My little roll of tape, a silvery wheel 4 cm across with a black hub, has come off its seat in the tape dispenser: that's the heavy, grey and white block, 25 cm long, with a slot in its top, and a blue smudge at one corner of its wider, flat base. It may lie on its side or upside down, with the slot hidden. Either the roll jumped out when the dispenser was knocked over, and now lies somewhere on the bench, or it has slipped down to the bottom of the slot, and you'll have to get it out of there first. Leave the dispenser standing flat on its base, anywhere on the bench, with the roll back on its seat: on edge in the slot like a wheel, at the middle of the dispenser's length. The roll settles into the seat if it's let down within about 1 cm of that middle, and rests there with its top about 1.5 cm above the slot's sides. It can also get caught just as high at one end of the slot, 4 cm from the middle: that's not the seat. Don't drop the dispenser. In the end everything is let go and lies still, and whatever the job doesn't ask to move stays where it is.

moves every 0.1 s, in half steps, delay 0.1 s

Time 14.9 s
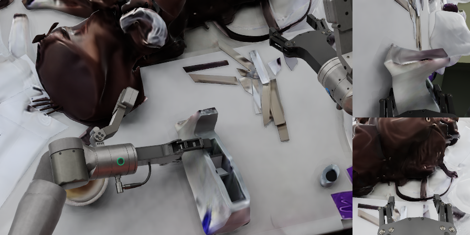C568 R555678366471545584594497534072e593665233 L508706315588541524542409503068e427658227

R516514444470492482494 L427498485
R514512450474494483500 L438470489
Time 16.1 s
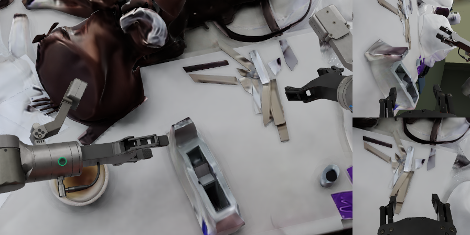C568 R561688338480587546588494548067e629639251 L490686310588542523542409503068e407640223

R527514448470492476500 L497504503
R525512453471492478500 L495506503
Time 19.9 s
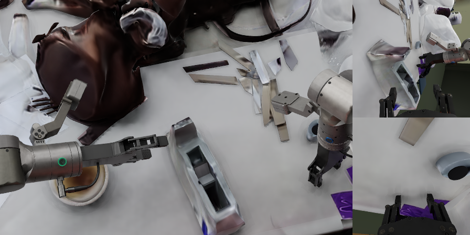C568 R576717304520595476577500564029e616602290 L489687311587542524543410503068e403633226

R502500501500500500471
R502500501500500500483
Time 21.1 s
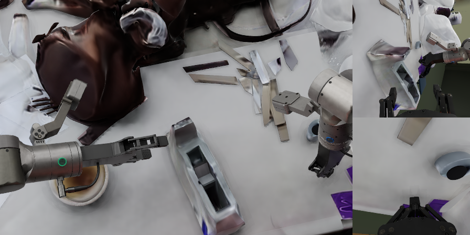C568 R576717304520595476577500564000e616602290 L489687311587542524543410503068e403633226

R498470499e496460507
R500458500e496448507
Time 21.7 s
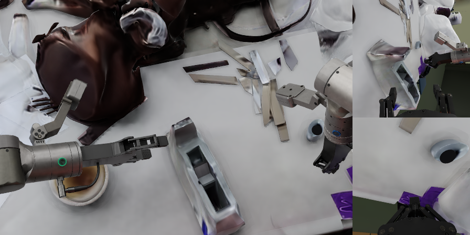C568 R576709304520595476577500564000e616594291 L490687311587542524543410503068e403633226

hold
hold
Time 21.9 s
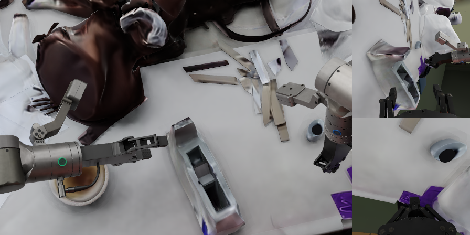C568 R576709304520595477577500564000e616593291 L490687311587542524543410503068e403633226

R496494511500492500540
R493492523500484500540
R485488539502478501540
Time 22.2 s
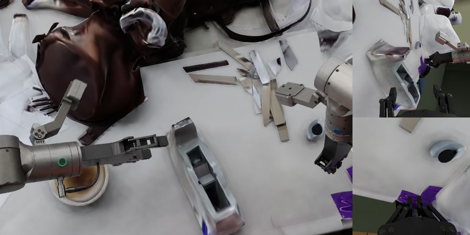C568 R576708306521595478573500568028e615594291 L490687311587542524543410503068e403633226

R484486545499472502538e454468525
R483482553501470503525e438452531
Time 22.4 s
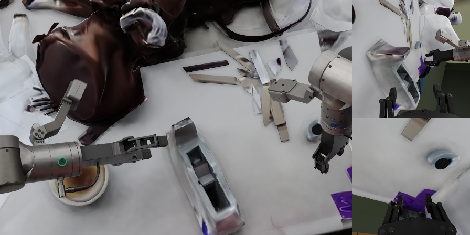C568 R574707310522595479566501575053e611591293 L490687311587542524543410503068e403633226

R488478563503468499513
R488480557503470499500
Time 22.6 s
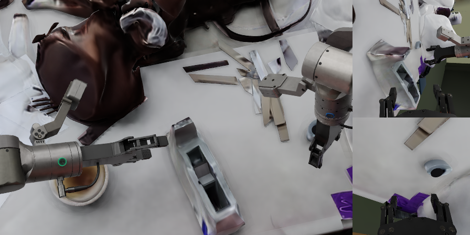C568 R573705316524595483556501583065e606588296 L490687311587542524543410503068e403633226

R488484544503476499500
R489486534502482501500
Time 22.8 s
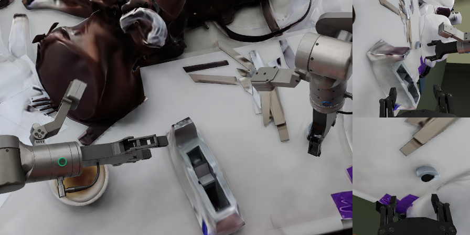C568 R572703321526595485549500587066e603586297 L490687311587542524543410503068e403633226

R493492523500490500500e472478508
R496494520500490500500e475480507
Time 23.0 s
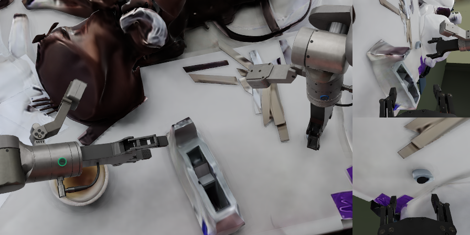C568 R571702323526596486545500589066e600585298 L490687311587542524543410503068e403633226

R496494520502488501500
R494492519502490501500
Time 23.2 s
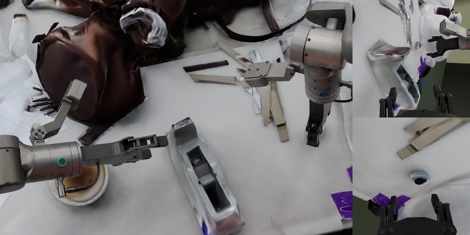C568 R570702325527596488541500591066e598583298 L490687311587542524543410503068e403633226

R495494517500492500500
R495494517500492500500
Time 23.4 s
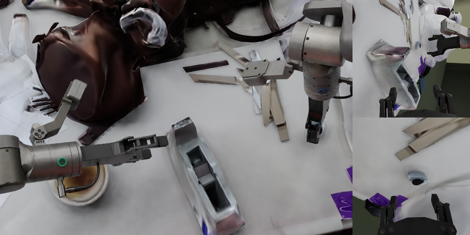C568 R570701326527596488538500592066e597582299 L490687311587542524543410503068e403633226

R496494518502492501500
R496494518502492501500
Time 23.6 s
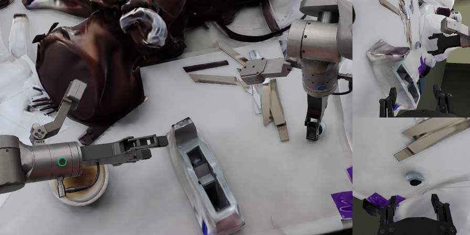C568 R570701327527596489536500593066e595581299 L490687311587542524543410503068e403633226

R496496511
R498498506e506508500
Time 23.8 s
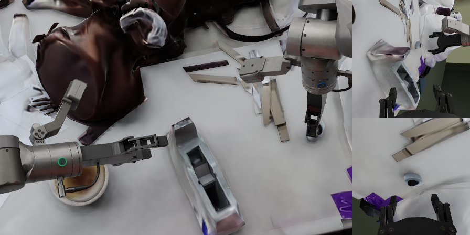C568 R569701329527596490534500594065e595581299 L490687311587542524543410503068e403633226

Re509510499
R497502497
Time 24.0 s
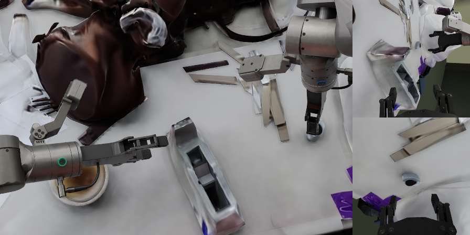C568 R570700329528596491534499594065e595582299 L490687311587542524543410503068e403633226

hold
hold
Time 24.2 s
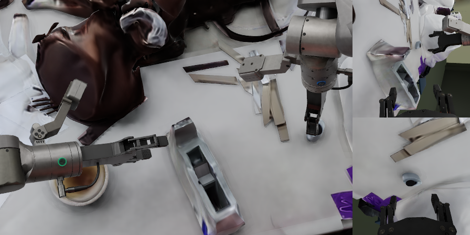C568 R569700329527596490534500594065e596582299 L490687311587542524543410503068e403633226

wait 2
R508522496500508500500
R513542493501516503500
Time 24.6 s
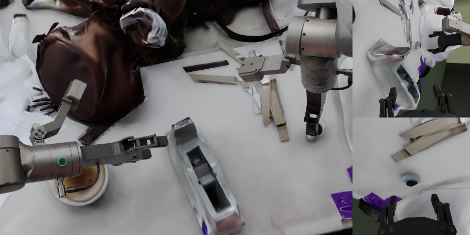C568 R569702329527596490535499593066e596584299 L490687311587542524543410503068e403633226

R516552490499518502495
R513552492499516502495
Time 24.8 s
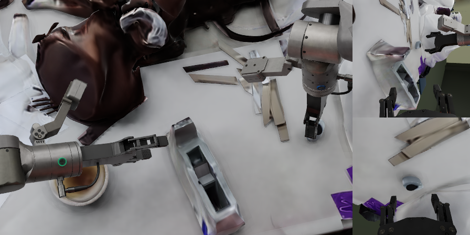C568 R571707328526596489542499591065e598588299 L490687311587542524543410503068e403633226

R508550494499508502500
R506548494
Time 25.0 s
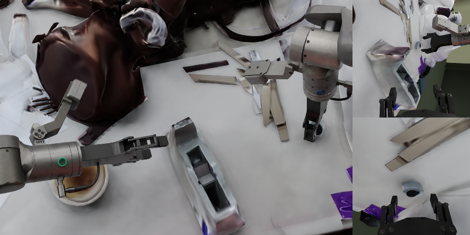C568 R572712328525596488545500589062e598591299 L490687311587542524543410503068e403633226

R503534497
R503524499
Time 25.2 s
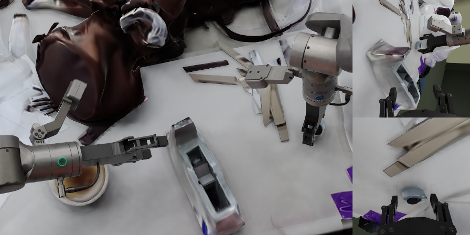C568 R572716327524596487545500589061e598594299 L490687311587542524543410503068e403633226

R501516503
R502514501
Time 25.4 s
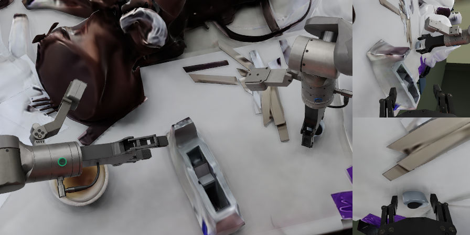C568 R572717327524596487545500589061e597595300 L490687311587542524543410503068e403633226

R502508501501500498460e504514499
R502504501501500498460e505512497
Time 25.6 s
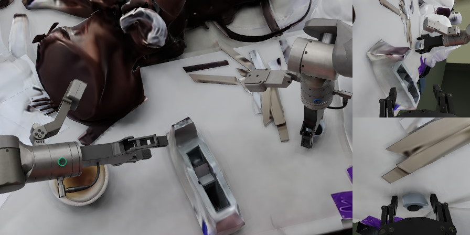C568 R573718328525596488545499590050e597596300 L490687311587542524543410503068e403633226

R499502497499500502460
R499502497499500502463
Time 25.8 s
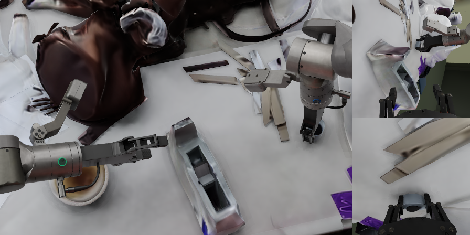C568 R572718328525596488545500589038e598597299 L490687311587542524543410503068e403633226

R499502497500500500464
R499502497500500500464
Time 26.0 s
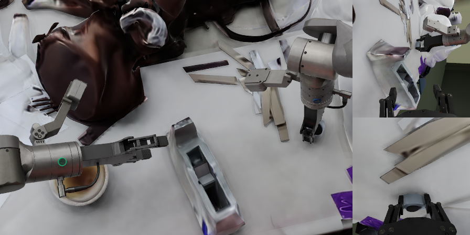C568 R572718328525596488545500589038e598597299 L490687311587542524543410503068e403633226

hold
hold
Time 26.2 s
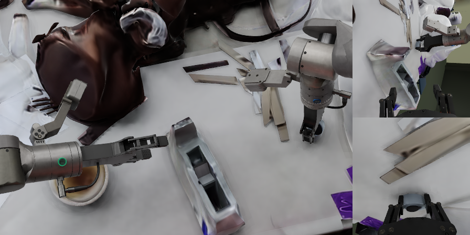C568 R572718328525596488545499589038e598597299 L490687311587542524543410503068e403633226

R501502498
hold
R501496498
R501488498
R501470498
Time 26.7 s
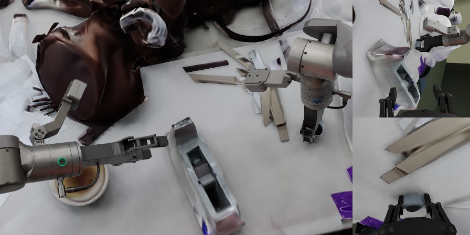C568 R572718327525596488545500590038e598596299 L490687311587542524543410503068e403633226

R501456504
R500456506
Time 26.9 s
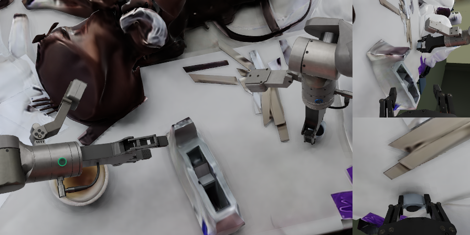C568 R572714327525596488545500590038e599594299 L490687311587542524543410503068e403633226

R501464504
R501478504
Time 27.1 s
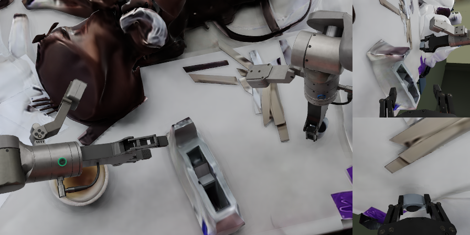C568 R572711327525596488545500590038e600592298 L490687311587542524543410503068e403633226

R499490504
R501496503
